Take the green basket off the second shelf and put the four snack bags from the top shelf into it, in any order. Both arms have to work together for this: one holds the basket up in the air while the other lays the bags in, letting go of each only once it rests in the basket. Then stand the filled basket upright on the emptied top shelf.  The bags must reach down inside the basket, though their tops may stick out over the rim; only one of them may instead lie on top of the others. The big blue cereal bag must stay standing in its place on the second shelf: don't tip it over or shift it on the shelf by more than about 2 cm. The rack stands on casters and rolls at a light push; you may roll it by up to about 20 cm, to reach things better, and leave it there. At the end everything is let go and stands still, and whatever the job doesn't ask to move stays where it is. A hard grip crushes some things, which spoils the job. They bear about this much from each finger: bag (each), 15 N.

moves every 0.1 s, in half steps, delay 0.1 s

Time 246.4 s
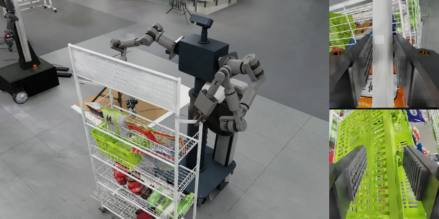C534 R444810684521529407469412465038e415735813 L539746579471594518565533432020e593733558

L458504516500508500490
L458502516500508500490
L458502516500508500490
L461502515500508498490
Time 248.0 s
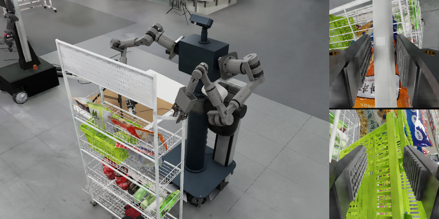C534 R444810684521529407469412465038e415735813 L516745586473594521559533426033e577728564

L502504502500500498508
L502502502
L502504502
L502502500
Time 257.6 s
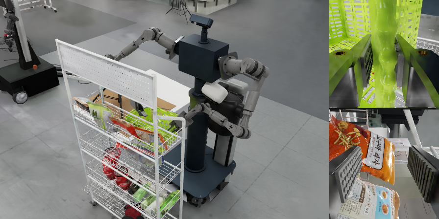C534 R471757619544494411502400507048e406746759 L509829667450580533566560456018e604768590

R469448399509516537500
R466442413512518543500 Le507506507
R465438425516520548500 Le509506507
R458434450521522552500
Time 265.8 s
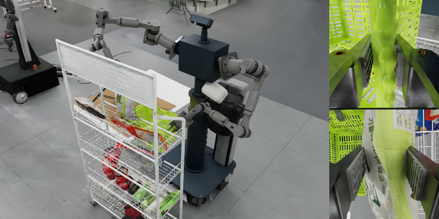C534 R440749656536592482438509422037e394665741 L509829667450580533566560456018e607770593

R500494500
R500486500
R500474500
R500464500
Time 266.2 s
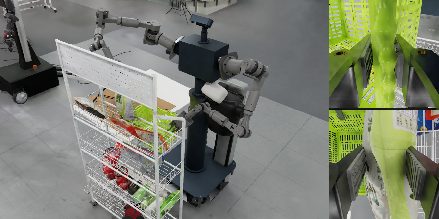C534 R439748656536592483438509422037e394664741 L509829667450580533566560456018e607770593

R500470498
R500480498
R500492498
hold
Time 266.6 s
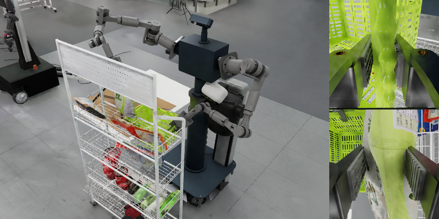C534 R439743656535592483438509422036e395662741 L509829667450580533566560456018e607770593

hold
hold
R506500505500494500500
R511498507500490500500
R525498512502478500500
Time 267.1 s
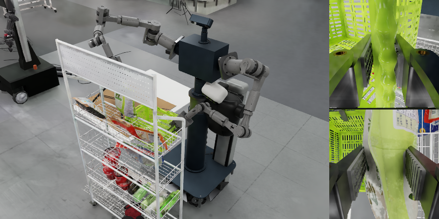C534 R440742657536592484440509421036e395662741 L509829667450580533566560456018e607770593

R538500520502466500500
R552498527502454498500
R561498534502442498500
R571498534502434500500e516530435
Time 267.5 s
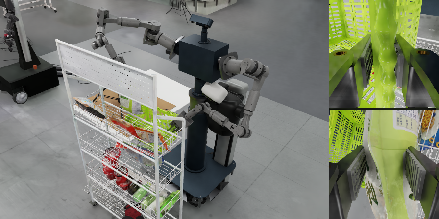C534 R449742663539592497467511406036e396664734 L509829667450580533566560456018e607770593

R575498537504428500500e523534422
R577500537504428498500
R575500539504428498500
R573504539502426498500
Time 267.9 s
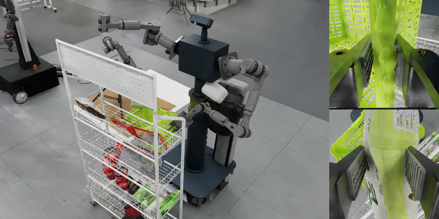C534 R464742671535591521521514403036e402670718 L509829667450580533566560456018e607770593

R575512537502428500500e554538414
R571536536504434500500e556554417
R571558533504438498500
R556586527502454498500
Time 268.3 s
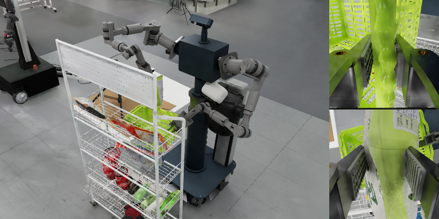C534 R480746679520591537568514428036e413677701 L509829667450580533566560456018e607770593

R544606522502468498500
R527620514502480500500e525604472
R517626508502490500500e517616487
R513630507
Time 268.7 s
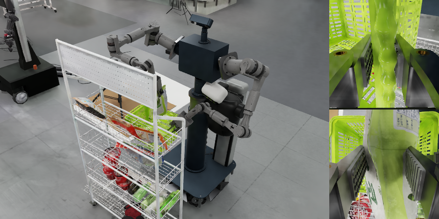C534 R486767682511591540581515444036e421691693 L509829667450580533566560456018e607770593

R512630505
R508620505
R508610503e519594514
R508590501e519582514
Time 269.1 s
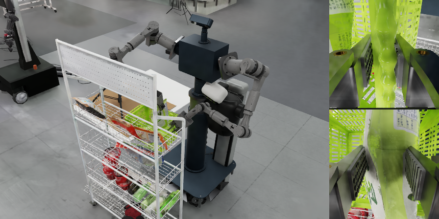C534 R488797682510591541582516445036e424712693 L509829667450580533566560456018e607770593

R512572503
R506562501
R506562501
R508560501
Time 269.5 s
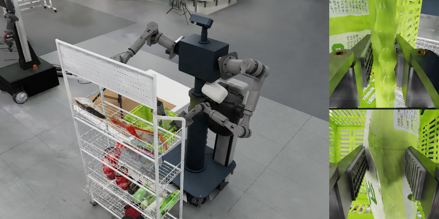C534 R490813681511590541582515445036e428725695 L509829667450580533566560456018e607770593

R508558499e521546510
R506544499e517538510
R508530501
R504514500
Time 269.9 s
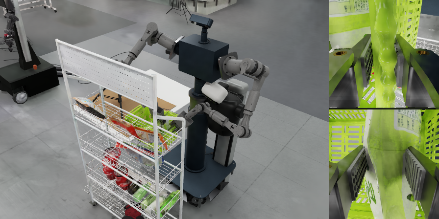C534 R491824681510590542582516445036e432732696 L509830667450580533566560456018e607770593

hold
hold
hold
R500500500500500500522
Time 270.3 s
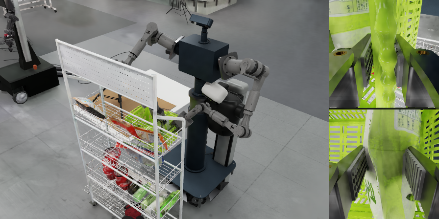C534 R491825681511590542582516445036e433733696 L510830667450580533567560456018e607770593

R500500500500500500522
R500500500500500500516
hold
hold
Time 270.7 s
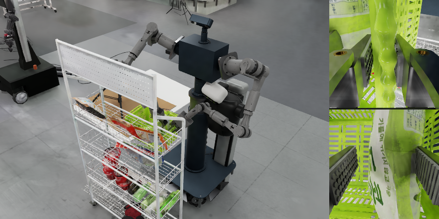C534 R491825681511590542582515445056e433733696 L509830667450580533566560456018e607770593

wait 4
R501488494
R499476486
R494450475
R491426467496500500500
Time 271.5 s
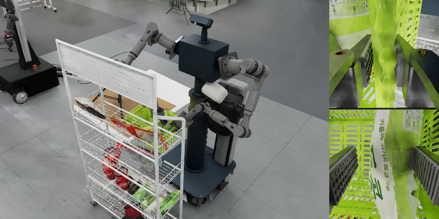C534 R491822680511590542582516446056e432730695 L509830667450580533566560456018e607770593

R481414466492502499494 L504500498
R472410471492502499494e468462503 L509500495
R458398476488502499495e452460518 L517502487500500502490
R449386481484504497500 L524504480
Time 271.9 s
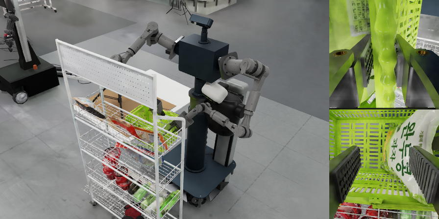C534 R487802674512592538582512444050e426721695 L510829667449579533566561456018e609770592

R431382488480504498500 L534506475502498502490
R418382493478506500500 L539506471
R403392487475506506500e426442562 L535506473
R391404482473506510500e436448565 L530506477
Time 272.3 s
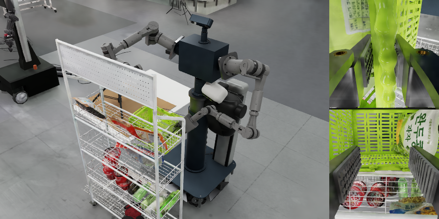C534 R471777671513596523580503440050e411706704 L518830661448579534566562457018e618770589

R390420478473506512500 L520502484500500502490
R384432476472506516500 L513502491e526502504
R384440472472506520500 L508502497e515506507
R386448470474508522500
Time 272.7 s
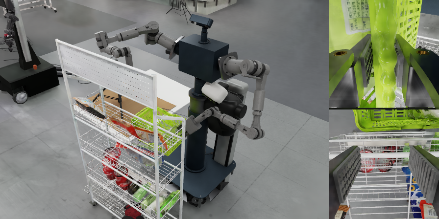C534 R447760666504600502578499437050e399695718 L521831658447578534565562456018e624769587

R386456470474508522500e473478556
R384460470474506522500e475488556
R386466470476506522500
R384466468476508524500
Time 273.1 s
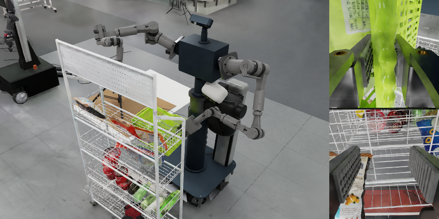C534 R422751658487597482575498434050e393689730 L521831658447578534565562457018e625769587

R384470468476508524500
R384472468476506524500
R385476466476506522500
R383480465476508522500 Le505506510
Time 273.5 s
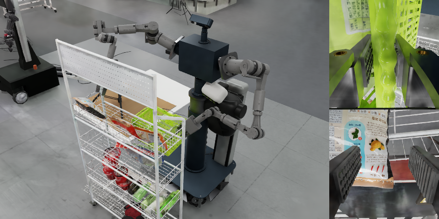C534 R397744650468588465572498431050e389686741 L521831658447578534565562456018e625769588

R389490466480506520500e491524533 Le507508513
R395496466484504517500e494530524
R417516466489504509500
R433532468496504504500
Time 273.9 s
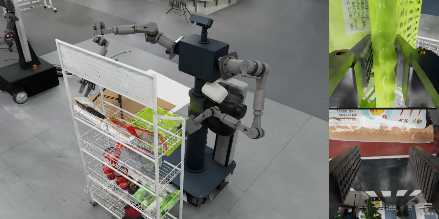C534 R374742641455576454570498429050e388690747 L521831659447578534565563457018e625770589

R453546468500502498500
R469554469505500494500
R495540491509500491500
R517524512511502487500
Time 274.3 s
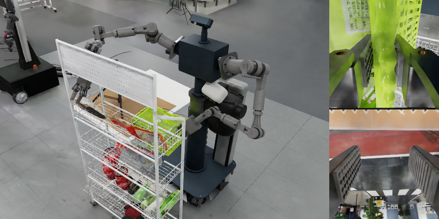C534 R364751635456577455569497428050e389696744 L522831659447578534565562457018e626770589

R536516529516500481500
R551512541520498478500 Le505506510
R558508545520492474500 Le507506513
R562506548519488472500
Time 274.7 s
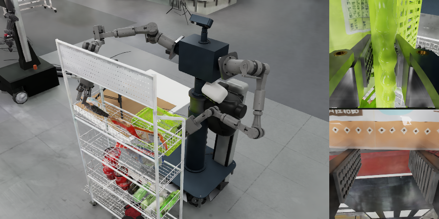C534 R373754642470589465570496429050e389695742 L521831658447578534565562456018e626771590

R560504546514486473500e497508506
R560504546514484473500e497514506
R541496532510492479522
R523484516505496484522
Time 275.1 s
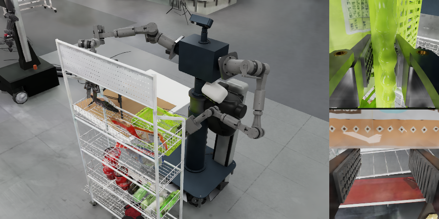C534 R387756652492596475576490436052e389695742 L522831659447578534565562457018e626771590

R509464507501502488516
R500444498499508488505
R502446502501522484500
R507454507502538482500 Le505506512
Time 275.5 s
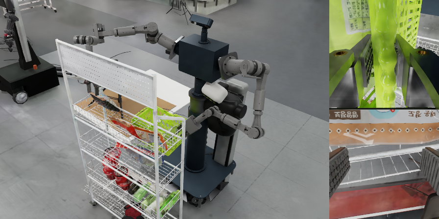C534 R389748655501597477571483432070e389692742 L522831659447578534565562457018e627771591

R513462513504554476500 Le507506513
R515468517508566473500
R518470522511580469500e501508492
R522472522511590465500e498516498
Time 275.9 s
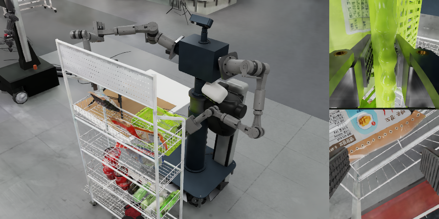C534 R392739658510597479527477407070e389689741 L522831659447578534565562457018e627772592

R522478522511584465500
R520482524513580467500
R516486520510566475500
R513490517508550481500
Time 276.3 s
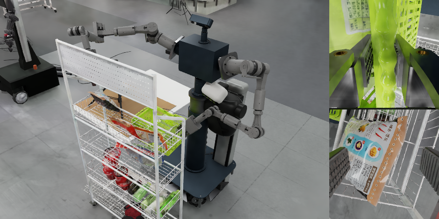C534 R397735662521595478460488409070e388691743 L522831659447578534565562457018e627772592

R507494513505532488500e497514510
R503496506503518494500e500514502 Le505506512
R504498502500510496500 Le505506512
hold
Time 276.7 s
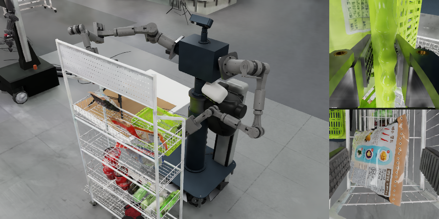C534 R398733665524594476440495420070e388693745 L521831658447578534565562456018e628772593

hold
hold
hold
hold
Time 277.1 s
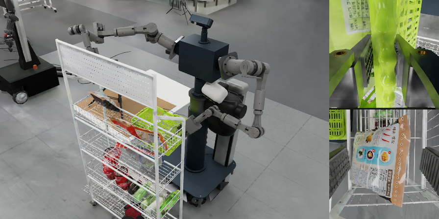C534 R399733665524594476439495421070e388693746 L522831659447578534565562457018e628772593

hold
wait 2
R496512498
R492524495502502498500
R487550491504506496500
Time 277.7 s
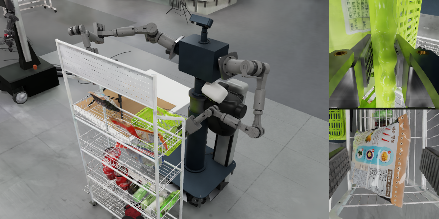C534 R398734665524594476439495421070e388694746 L522831659447578534565562456018e628773593

R481572486504508496500
R487586491509506495500
R495590491511504491500
R510574499509502491495e510550481
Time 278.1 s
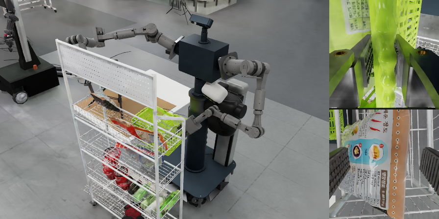C534 R395750662526594479435501424070e388701744 L522831659447578534565562456018e628773593

R521556510509502491495e509544487
R530522529509498493495
R534492545507496495495
R532482549502494498495
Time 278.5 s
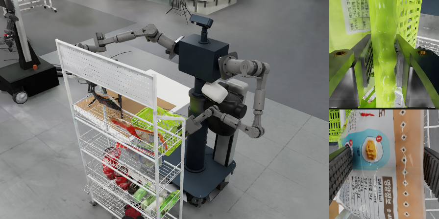C534 R400758666532594485435510424065e390708744 L522831659447578534565562456018e628773593

R530480549498494502495
R523488540498496502495
R515494529500498502495e498508524
R507498515500500502495e501510506
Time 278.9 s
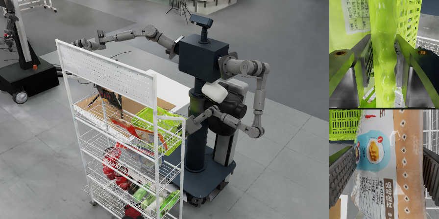C534 R406754675532593485438509422057e388707752 L522831659447578534565562456018e628773593

R502502502500500500495
R500502500500500500495
R500500500500500500495
R500500500500500500495
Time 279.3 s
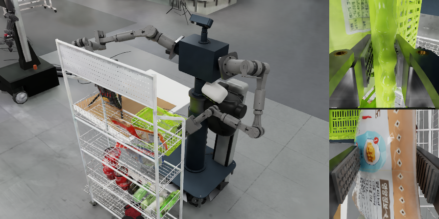C534 R406754676532594485438508422050e388708753 L522831659447578534565562456018e628773593

R500502500500500500495
R500500500500500500495
R500500500500500500495
R500500500500500500495
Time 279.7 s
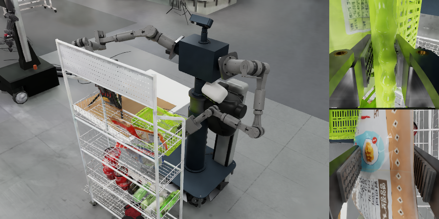C534 R406754676532594485438508422046e388708753 L522831659447578534565562456018e628773593

R500500500500500500495
R500500500502500500495
R500500500500500500495
R500502500500500500508
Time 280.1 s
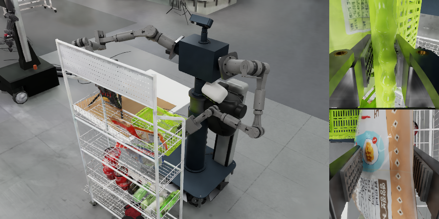C534 R406754676532594485439509422043e388708752 L522831659447578534565562456018e628773593

R500496502
R500486500
R500474500
R500464500
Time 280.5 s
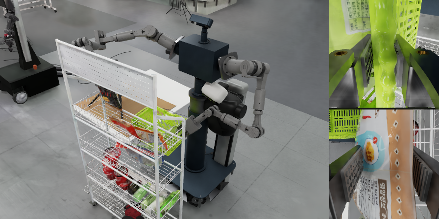C534 R407753676532594486438509422043e388708752 L522831659447578534565562456018e628773593

R498472498
R498480498
R500490500
hold
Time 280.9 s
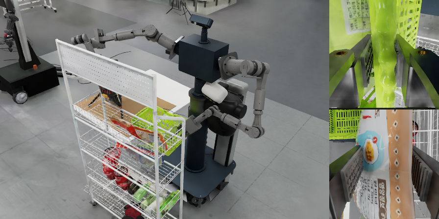C534 R407748676532594486438510422043e388705751 L522831659447578534565562456018e628773593

hold
hold
R510500501500494500500
R520500502500490500500
R536498503500482500500
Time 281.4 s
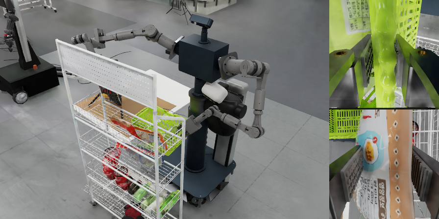C534 R407747677532594487440509421043e388705750 L522831659447578534565562456018e628773593

R552498505502474500500
R572498504502462500500
R590498506502450500500
R600498507502444500500
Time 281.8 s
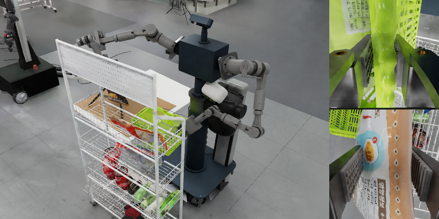C534 R421747678534594496461511409043e390706742 L522831659447578534565562456018e628773593

R606498505502440498500e536526411
R608498506502438498500e545526400
R610498506502436500500
R608496508504436500500
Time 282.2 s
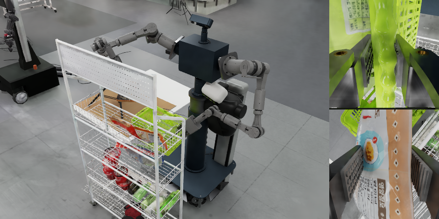C534 R440747680533594512500513401043e396710727 L522831659447578534565562456018e628773593

R608496506504438500500
R608502506502438500500
R610506508502438498500e595520404
R606528507502442498500e600534417
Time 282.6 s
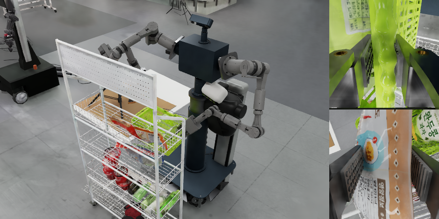C534 R463747682523593528546515412043e410712705 L522831659447578534565562456018e628773593

R604550507502446498500
R584576508504458500500
R566596504502468500500
R544614506502480500500
